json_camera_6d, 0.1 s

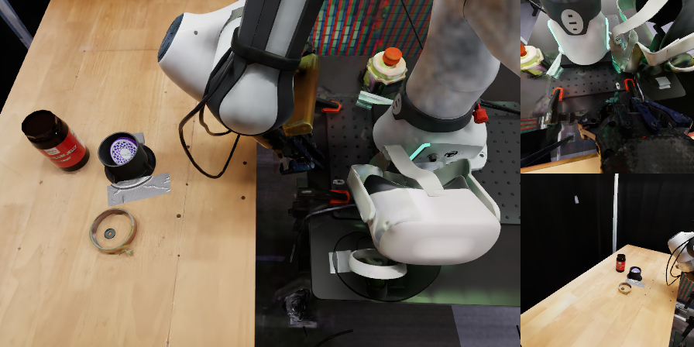R 107 -25 638, 66 44 61, -17 88 -44, 19. Camera 621, 0 -46 -89
{"arm": {"position": [0.107, -0.025, 0.638], "rotation": [0.733, -0.182, -0.656, -0.174, 0.882, -0.438], "gripper": 0.019}}

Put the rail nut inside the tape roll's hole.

{"arm": {"position": [0.112, -0.029, 0.638], "rotation": [0.753, -0.176, -0.634, -0.173, 0.877, -0.448], "gripper": 0.019}}
